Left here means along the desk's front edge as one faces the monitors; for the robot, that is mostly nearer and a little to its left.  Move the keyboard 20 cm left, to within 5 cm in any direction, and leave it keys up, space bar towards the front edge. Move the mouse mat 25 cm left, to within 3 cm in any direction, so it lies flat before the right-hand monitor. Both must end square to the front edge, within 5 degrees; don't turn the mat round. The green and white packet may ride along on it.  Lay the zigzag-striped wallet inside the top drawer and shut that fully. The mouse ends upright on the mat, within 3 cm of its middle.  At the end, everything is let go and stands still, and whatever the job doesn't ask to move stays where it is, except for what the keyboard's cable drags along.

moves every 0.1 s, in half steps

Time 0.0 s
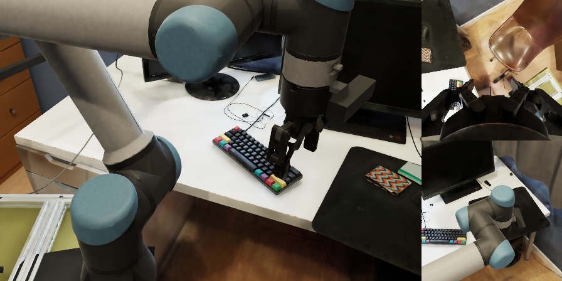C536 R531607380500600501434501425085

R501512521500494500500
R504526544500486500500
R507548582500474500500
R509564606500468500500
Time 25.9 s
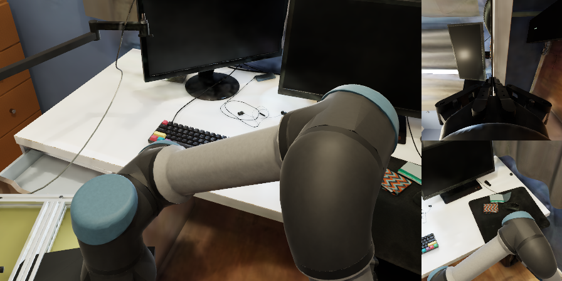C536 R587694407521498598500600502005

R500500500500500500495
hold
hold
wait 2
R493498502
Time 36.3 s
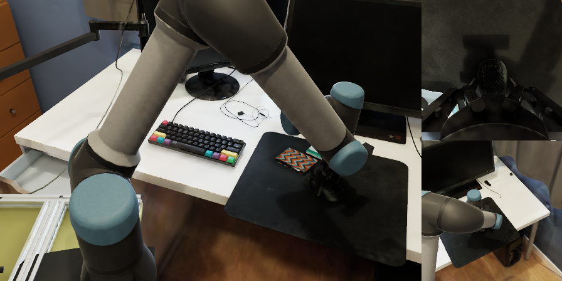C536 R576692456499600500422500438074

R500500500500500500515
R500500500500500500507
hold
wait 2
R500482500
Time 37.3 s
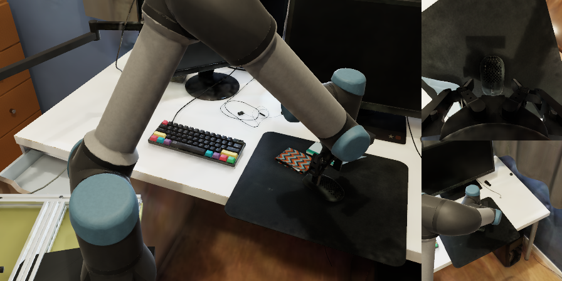C536 R575683458499600500422499437085

R450466593501486498500
R435484619501484498500
R434484621501484498500
R442486610498486499500
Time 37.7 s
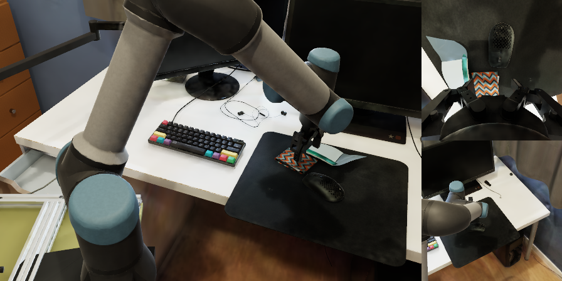C536 R564679478500600500429500430085

R448488596498486499500
R465494564500490500500
R475496544500494500500
R489500517
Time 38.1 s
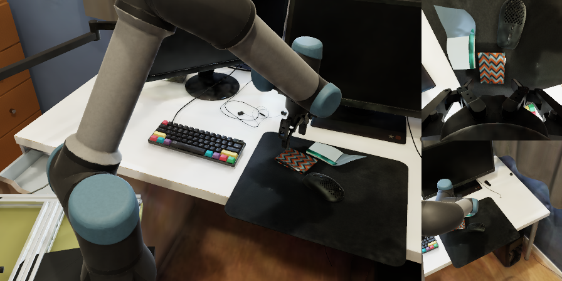C536 R558678490500600500433500426085

R494500508
hold
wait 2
R500514500507500495500
R501526498513500490500
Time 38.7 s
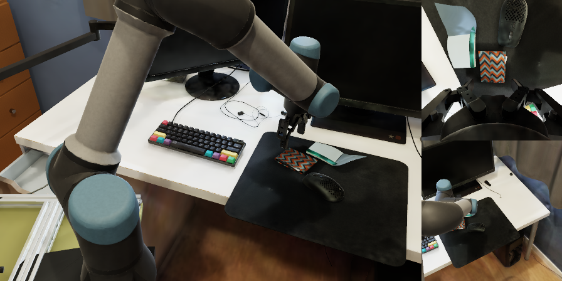C536 R557679490502600502433503426085

R501548496522500482500
R502560494528500477500
R501558493522500482500
R501544496510500490500
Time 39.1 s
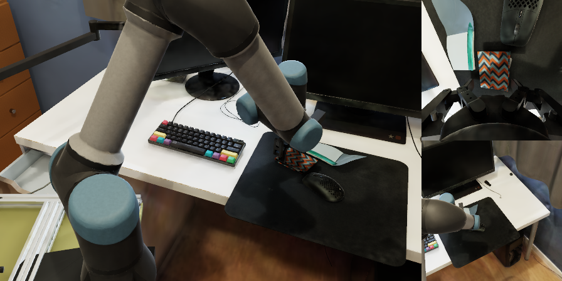C536 R558688489514598516435522427085

R501530498
R500526497
R500518500
R502514501499500502500
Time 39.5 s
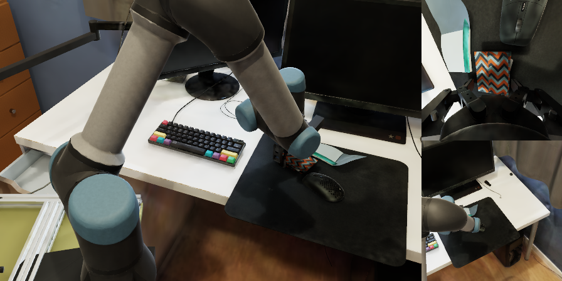C536 R558692490515598516435522427085

R505508504496500505500
R505506507495500506500
R505506507490500510500
R502508504486500512500
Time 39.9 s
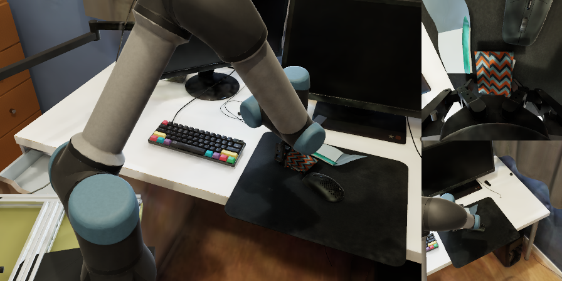C536 R559693490510599512434516427085

R502510501482500516500
R500510503482500516500
R500508503485500513500
R499506502488500509500
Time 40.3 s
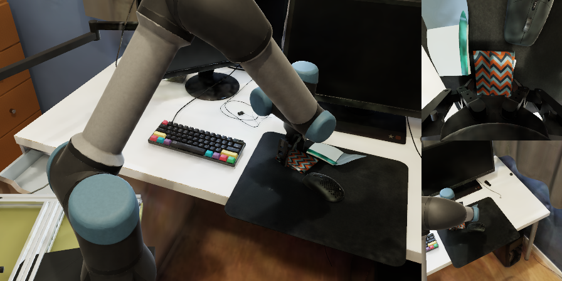C536 R559695491501600501433502426085

R500504500495500503500
hold
hold
hold
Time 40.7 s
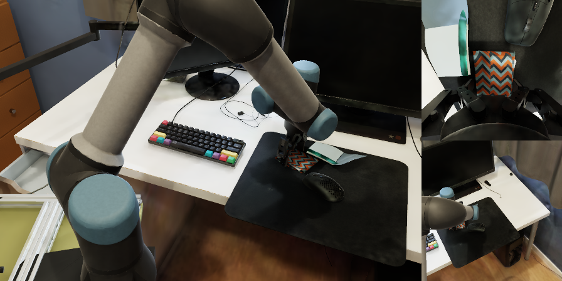C536 R559695491500600500433500426085

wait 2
R498500499
R498498499500500500492
R500496500500500500492
R500494500500500500482
R500496500500500500488
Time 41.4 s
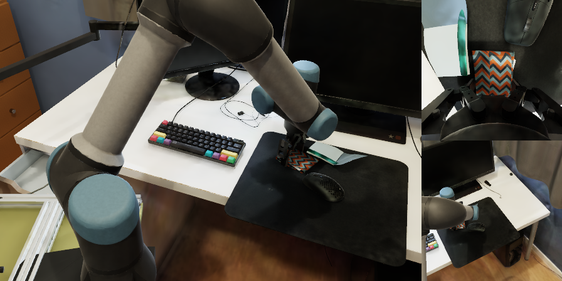C536 R559695491500600500433500426078

R500496500500500500485
R500496500500500500485
R500480500500500500485
R502464501
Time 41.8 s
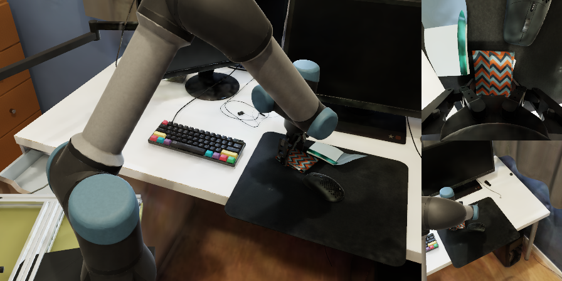C536 R559694491499600500433499426078

R502446501
R502440501
R502448501
R503462502
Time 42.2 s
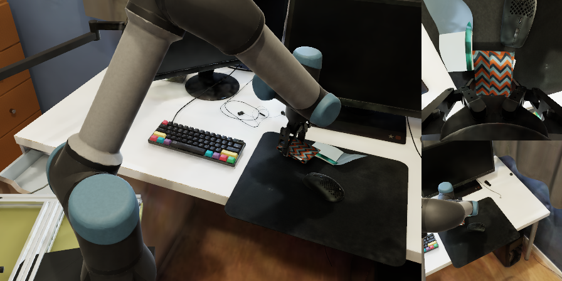C536 R559685490499600499433499426078

R503480502
R502488501
R502494501
R502494501
R502496501
R502496501
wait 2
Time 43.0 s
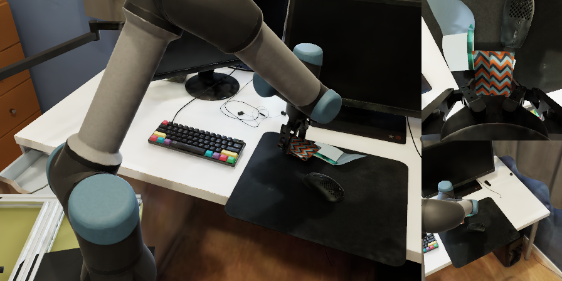C536 R559683491499600500433499426078

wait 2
R486488502500494500490
R470478502500490500490
R439462503500478500490
R419454500501470498490
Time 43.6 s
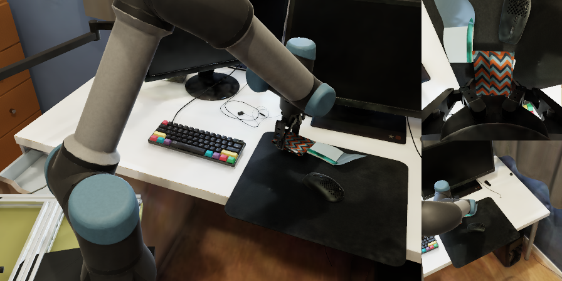C536 R552678491500600500440500420078

R392462492503456500490
R378474484504452498490
R364488475504446498490
R361492473504444498490
